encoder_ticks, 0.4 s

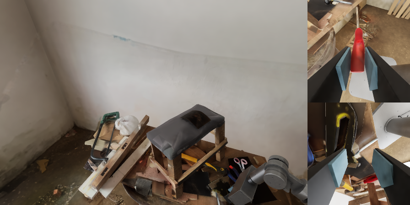R joints 123 -64 43 96 46 -88 2, 366 -343 91, 8 21 -97, -70 70 9, 41. L joints -73 -100 151 -101 1 59 27, 228 -29 64, 14 -71 -69, -98 -20 1, 21. Torso joints 238. Base. Camera 64 2 793, 82 -1 -57, 0 -100 1
3447,1317,2533,3144,2575,1045,2069,41,1223,906,3764,893,2059,2718,2353,21,238,0,0,2048

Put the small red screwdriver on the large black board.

3429,1076,2349,3171,2483,973,1901,42,1223,906,3764,893,2059,2718,2353,5,238,0,0,2048
